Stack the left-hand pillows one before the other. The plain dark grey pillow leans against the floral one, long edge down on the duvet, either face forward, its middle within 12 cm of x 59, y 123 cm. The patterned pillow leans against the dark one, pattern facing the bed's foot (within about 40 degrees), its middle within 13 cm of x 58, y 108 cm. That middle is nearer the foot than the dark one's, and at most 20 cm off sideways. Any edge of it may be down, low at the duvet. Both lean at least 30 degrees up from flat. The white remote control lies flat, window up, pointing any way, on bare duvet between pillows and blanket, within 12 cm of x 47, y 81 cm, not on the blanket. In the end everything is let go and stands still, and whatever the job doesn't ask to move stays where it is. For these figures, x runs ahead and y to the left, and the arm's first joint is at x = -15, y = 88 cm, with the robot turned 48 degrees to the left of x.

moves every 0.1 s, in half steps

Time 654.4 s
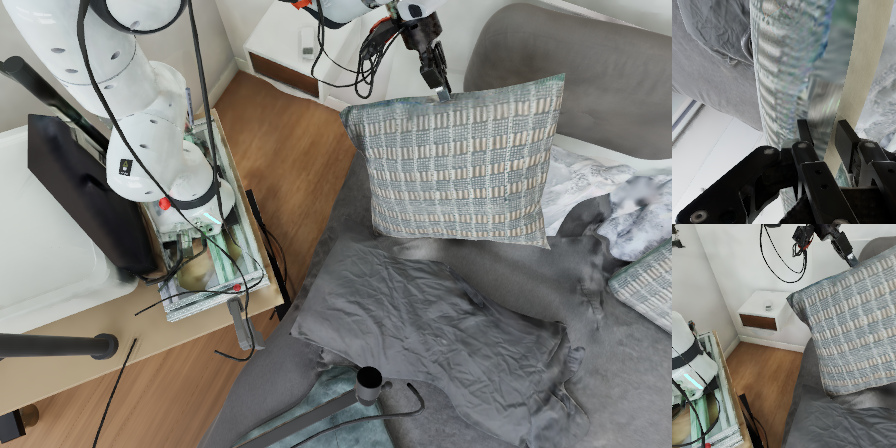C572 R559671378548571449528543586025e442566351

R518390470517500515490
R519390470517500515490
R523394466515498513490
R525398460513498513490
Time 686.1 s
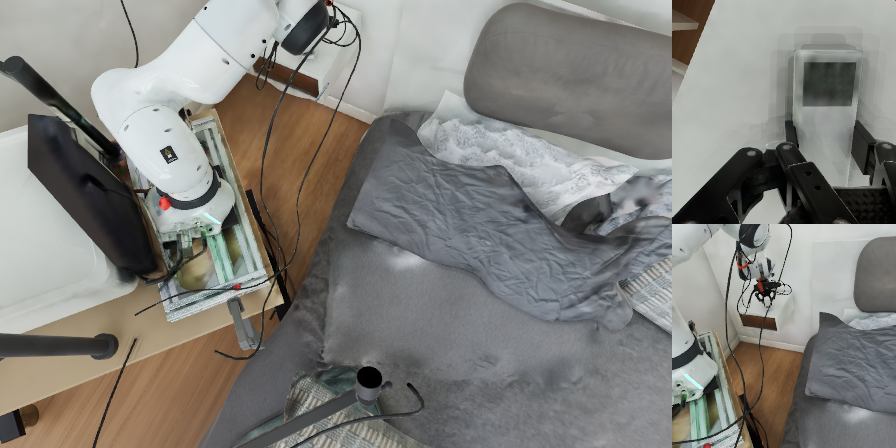C572 R475762497500600500400500496042e472629400

R500502502500500500460
R500502502500500500460
R500502500500500500460
hold
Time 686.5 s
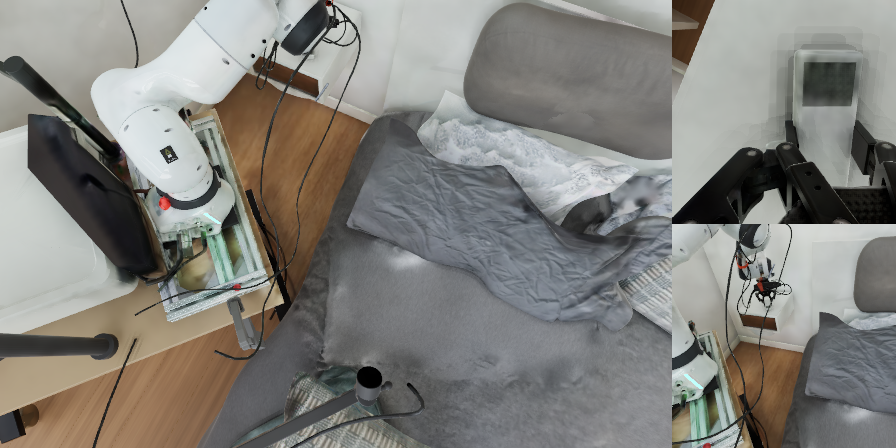C572 R475762497500600500400500496042e472628400

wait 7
R501478492
R505456484
R509432467500504500490
R512426457
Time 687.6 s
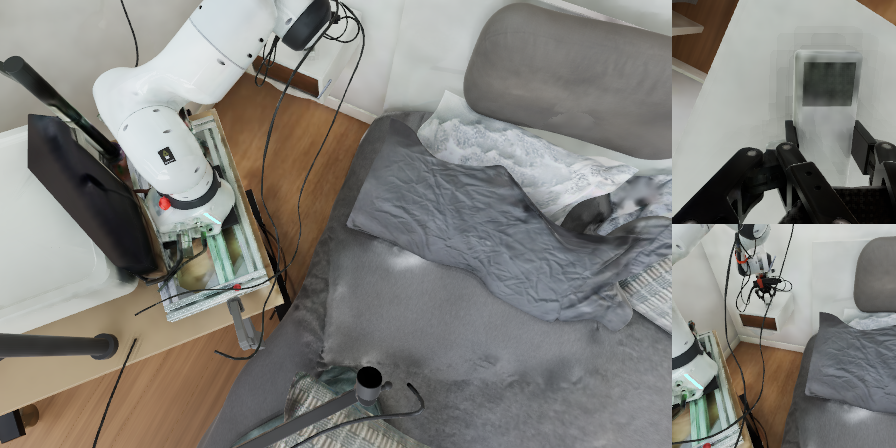C572 R477754493500600500400500497042e474621396

R515432437500506500490
R520436426500508502490
R528438403500510502490
R529440393500512500490
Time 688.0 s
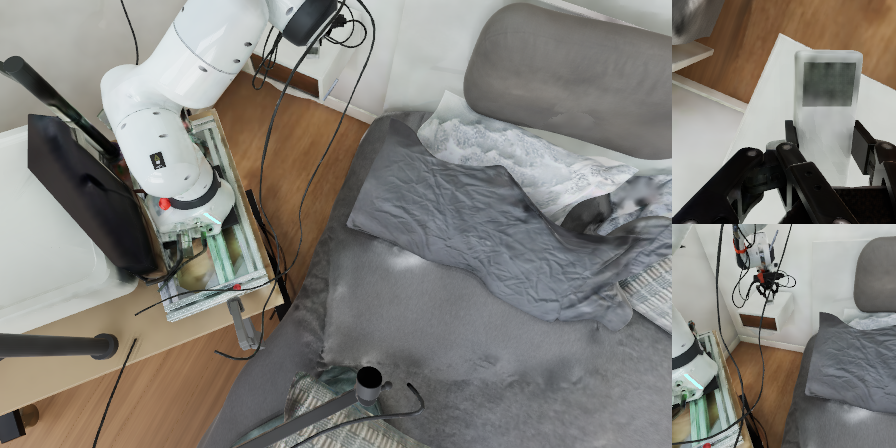C572 R483742477500600499400500503042e476605384

R528446385502512500490
R528448383502512500490
R532452379500514500490
R531456377500514500490
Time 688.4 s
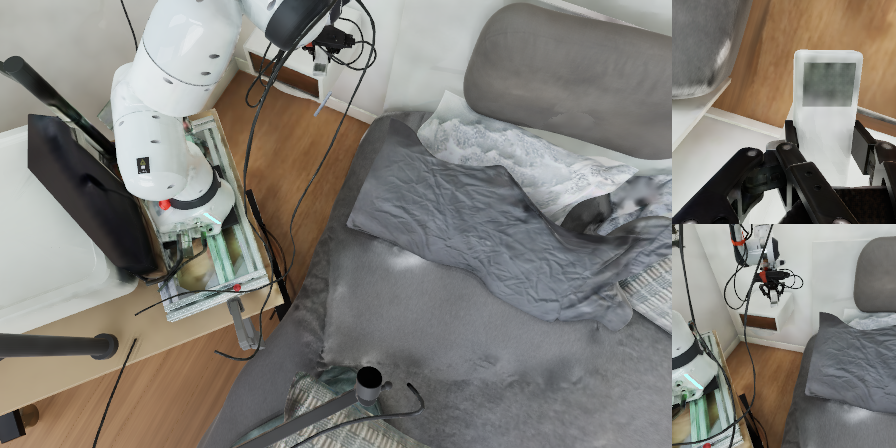C572 R490733453500600500401500513042e473590368

R525464377500516502490
R527470375500518502490e448436438
R527482371500520500490e447444448
R525488373502522498490
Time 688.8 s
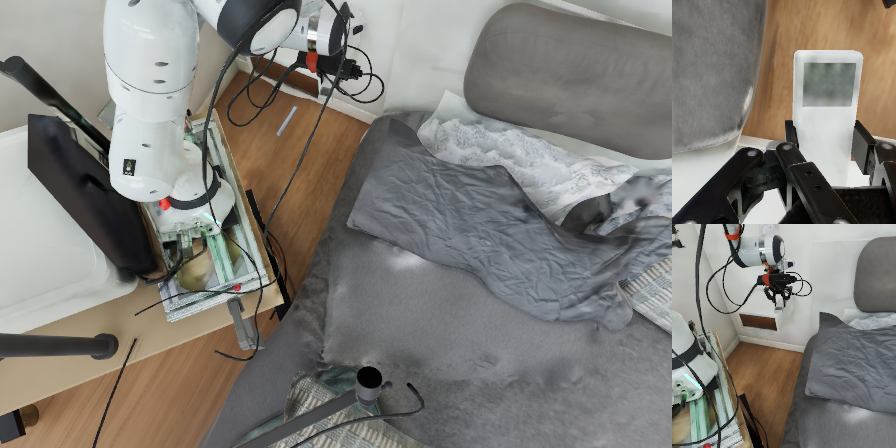C572 R496728427500600499404500527042e465578355

R521496372502522500490
R525500369502522500490
R525502371500524500490
R523502372500524500490
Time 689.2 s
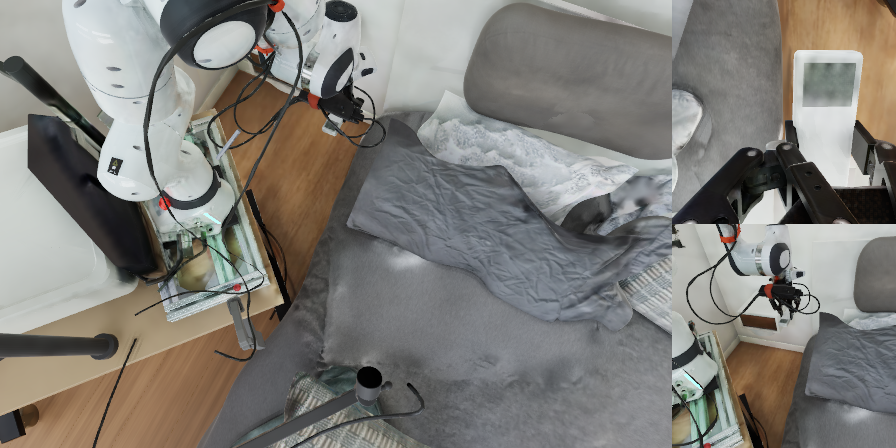C572 R501729400499600500410499544042e459573346

R523504372500524500490
R527504369500524498490
R525506371500524498490
R525506371500524500490
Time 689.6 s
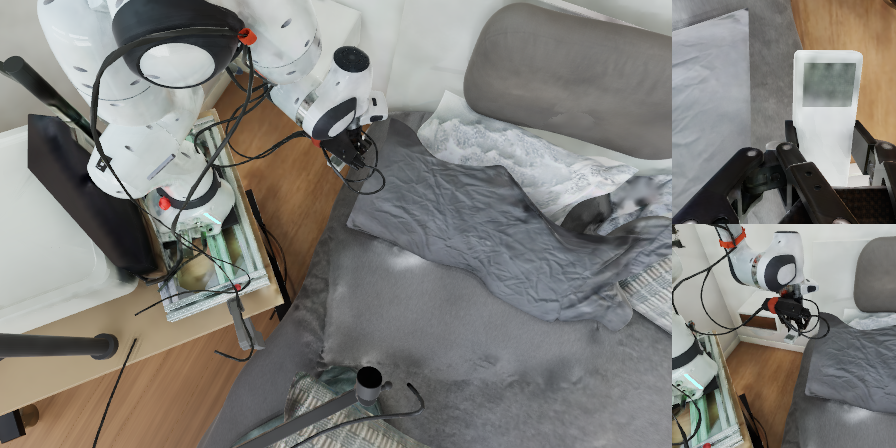C572 R507730373499600500419499559042e456571339

R527510371500524500490
R529512375500524500490
R534520381500522500490
R538528382500522500490
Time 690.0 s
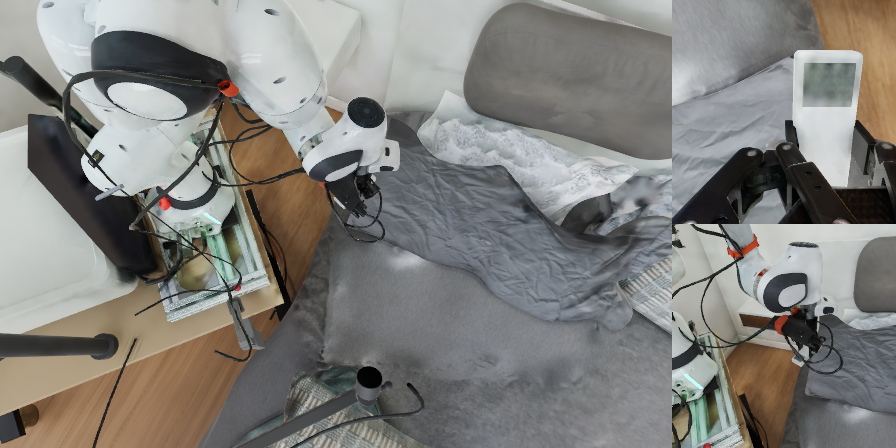C572 R513734347499600500431499573042e458573329

R544538384500522498490
R544544388500522498490
R549548389500522500490
R551550391498520500490
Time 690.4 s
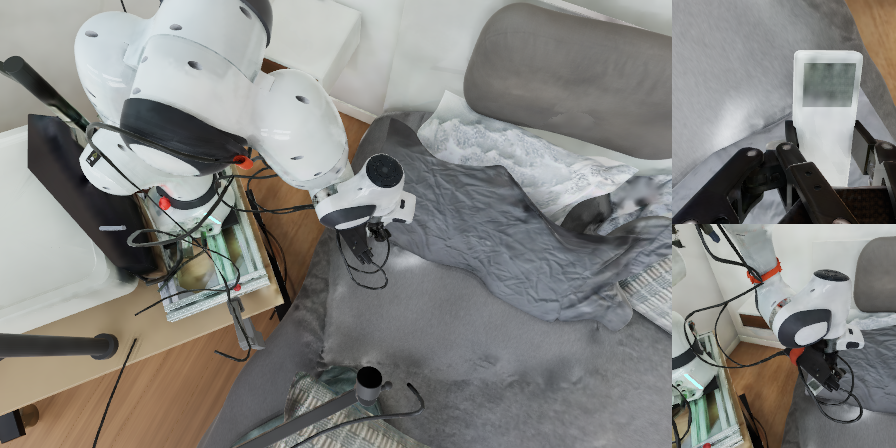C572 R522743324500600501444499583042e466581317

R553550391498520500490e542552454
R553552391500520500490
R555552393500520500490
R553552389500520500490
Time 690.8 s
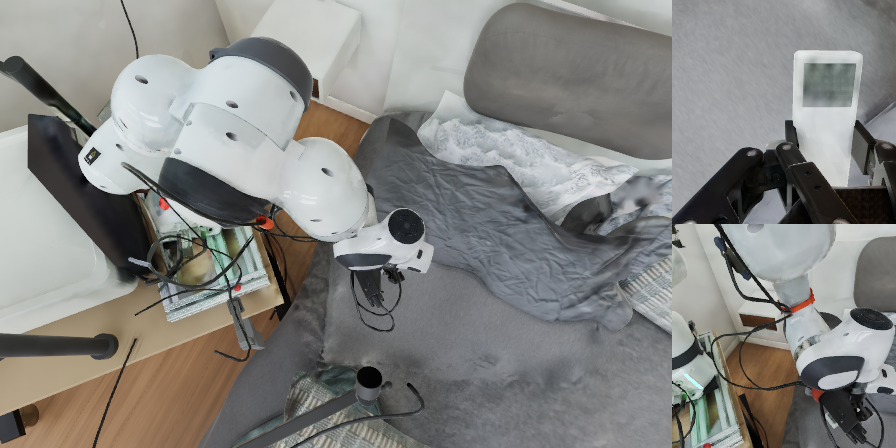C572 R531753304500600500456500590042e473592308

R551552391500520500490
R553550393500522500490
R551552397500520500490
R550554401500518500490
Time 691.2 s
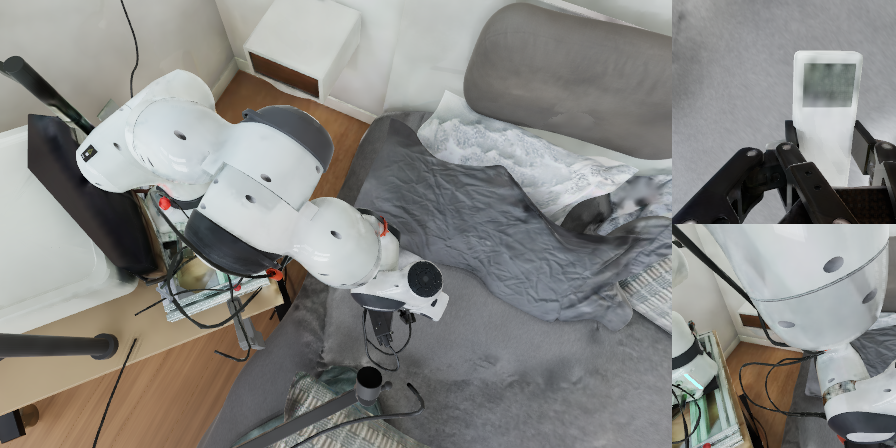C572 R542766279500600500472500596042e478609296

R543560412500514502490
R541562418500512502490
R535564437500508500490
R530566447500506498490
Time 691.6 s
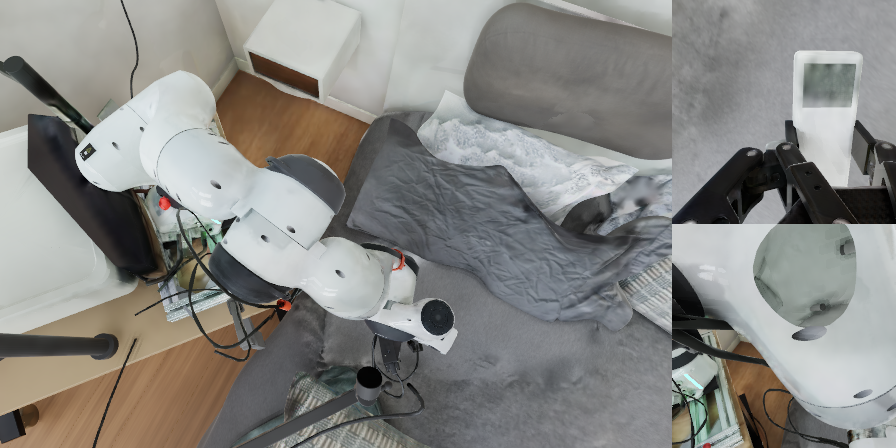C572 R549780264499600500479500598042e480626290

R519564462
R518560470
R512550481
R511544485
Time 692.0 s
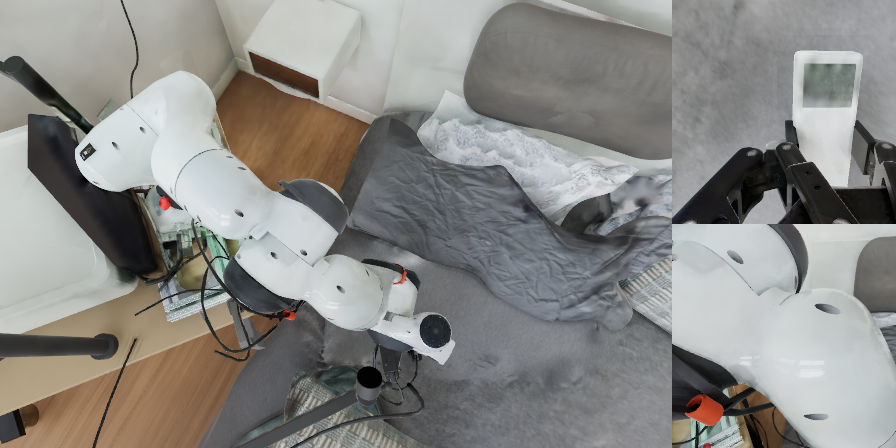C572 R551793259500600500480500598042e481640288

R507532491
R508526495
R506516497
R504514496
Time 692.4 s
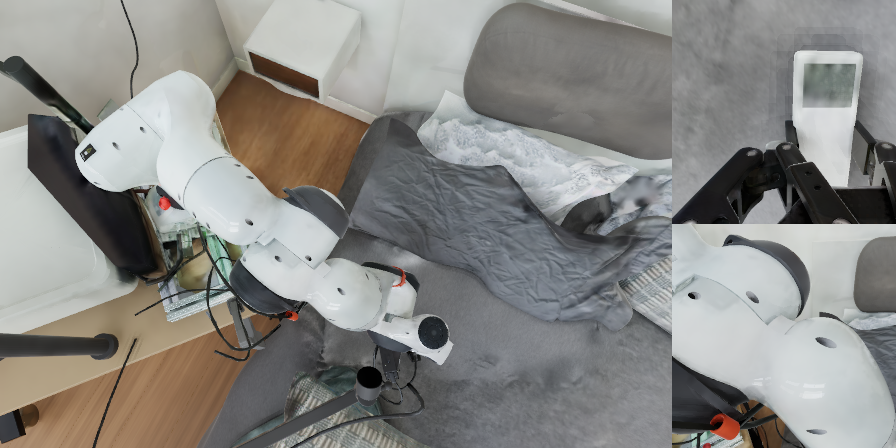C572 R551799259500600500480500598042e482646288

R504504496
R504498496
R504496496
R504496496
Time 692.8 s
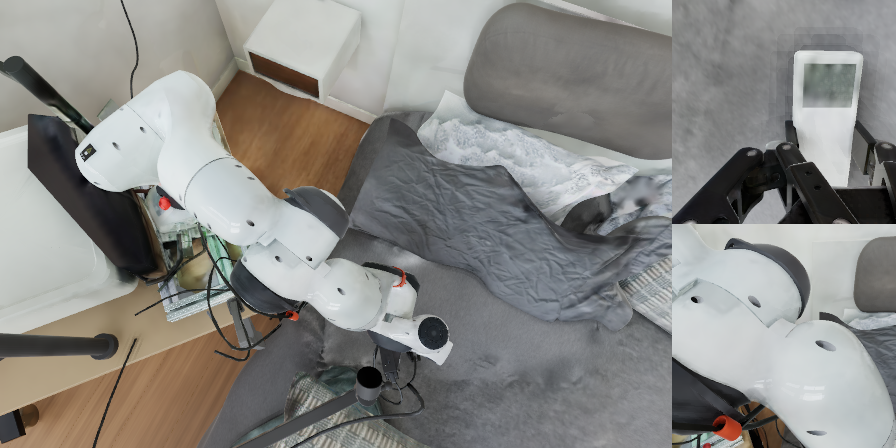C572 R551799258500600500480500598042e482647288

R504498496
hold
hold
hold
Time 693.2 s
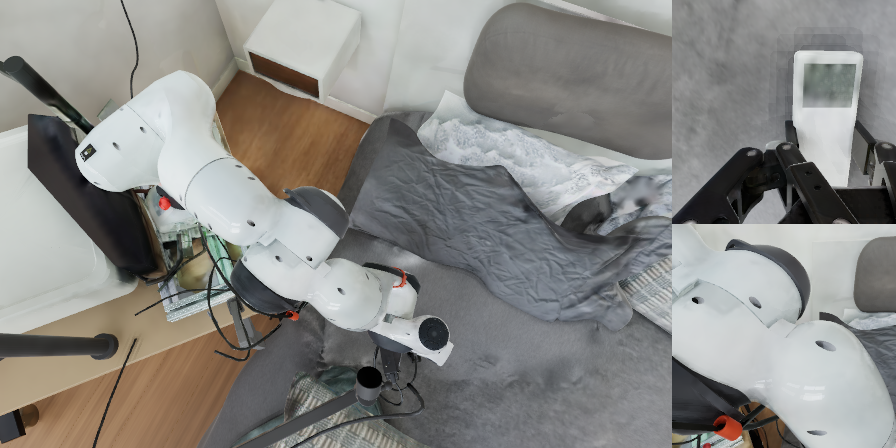C572 R552799258500600500480500598042e482647289

hold
R500498502500500502521
R500498502500500502521
R500498500500500500521
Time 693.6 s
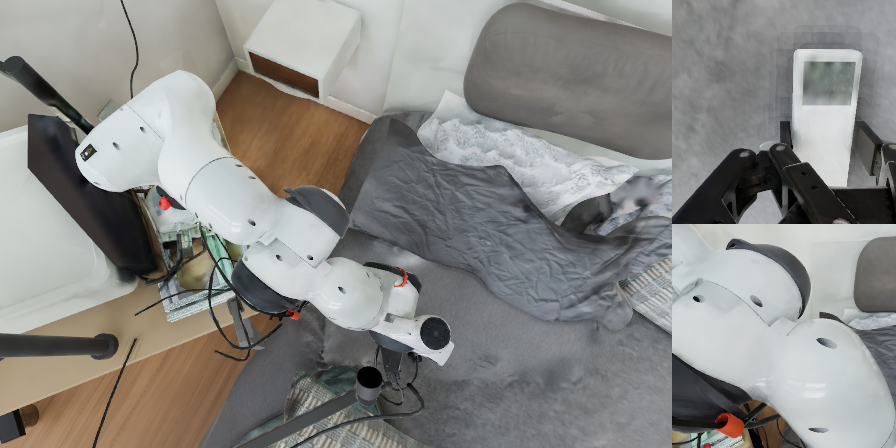C572 R552799258499600500480500598054e482647289

R498500500500502500513
hold
hold
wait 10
R500476498
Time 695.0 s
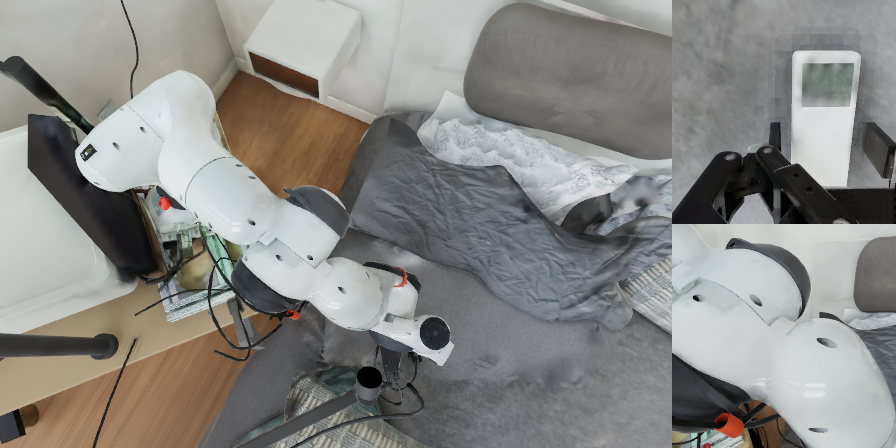C572 R552799258499600500481500598062e482646289

R498452496496500498500
R491428493490504499500
R485426491486506497500
R481428488478508498500
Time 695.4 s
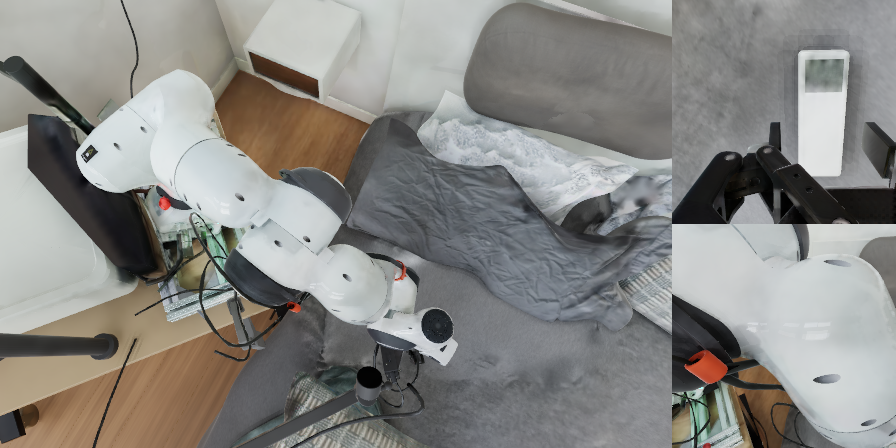C572 R551785256500600492484508598062e484632292

R478426482472510496500
R472424476461514495500
R468426475459516493500
R463430467455516494500
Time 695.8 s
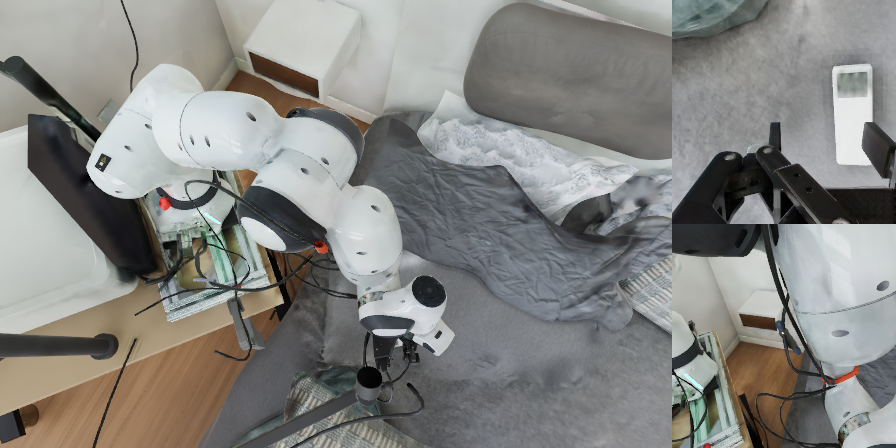C572 R545769250501594467495533594062e490619310

R462434461455516494500
R460438453453516494500
R460444451453516494500
R459454449457516494500
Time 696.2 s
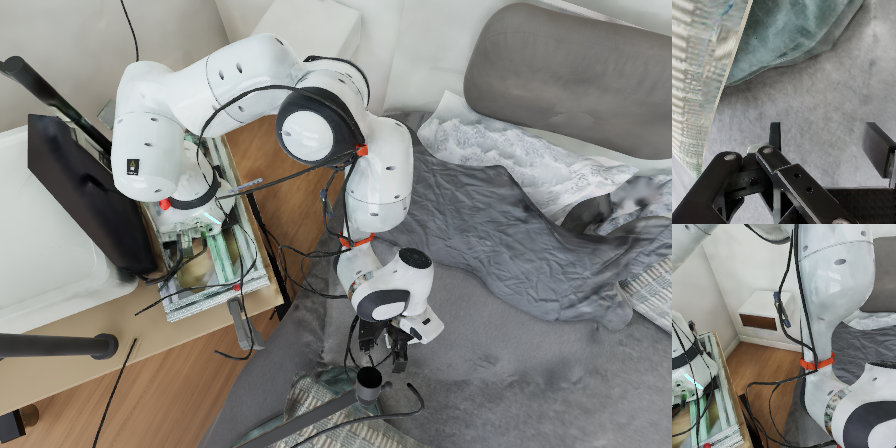C572 R537756241498579438508562578062e497621338

R461458449461514493500
R464464453467512495500
R468466457470510497500
R484482477484504497500
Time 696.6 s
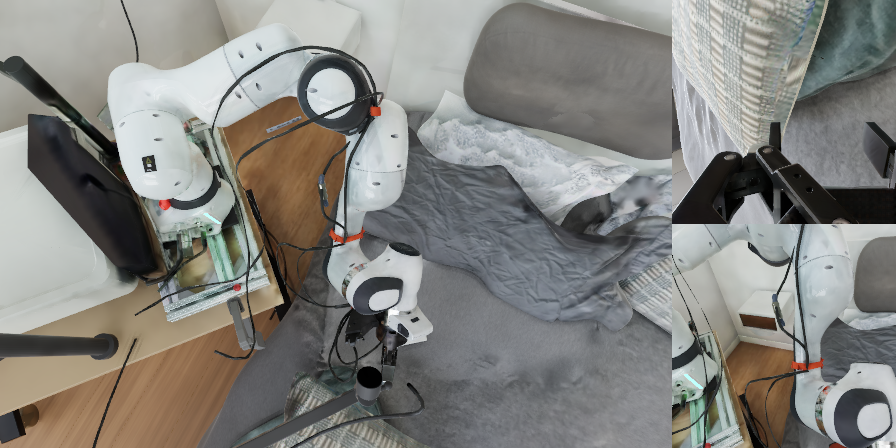C572 R530749232494563423516577562062e499632354

R495496492494500501500
hold
hold
hold
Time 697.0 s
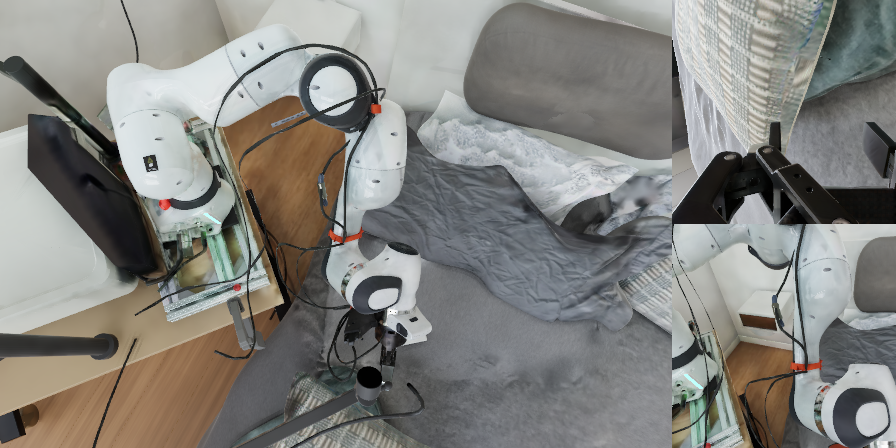C572 R530749231494562422516578561062e499636356

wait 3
R497516486488498501500
R494532472476498504500
R490552459462496505500
R492556457458494504500
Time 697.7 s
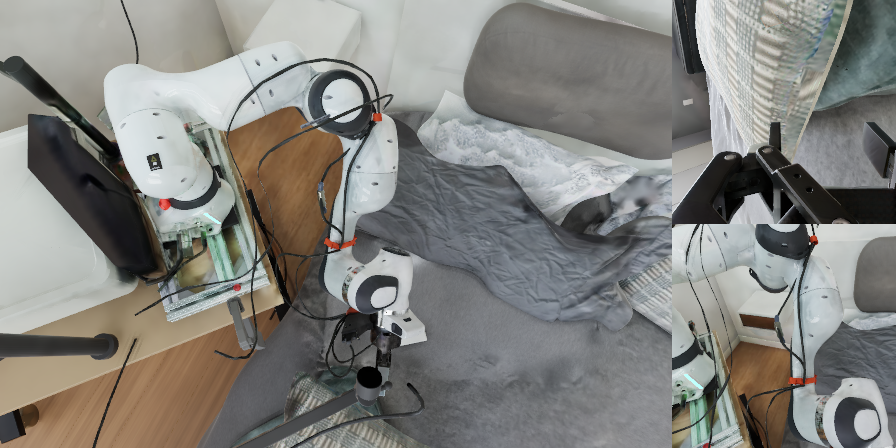C572 R527756226493547412512588547062e497653360

R496546448462494503500
R497544442466496503500
R501534442478498502500
R509522437484496501500
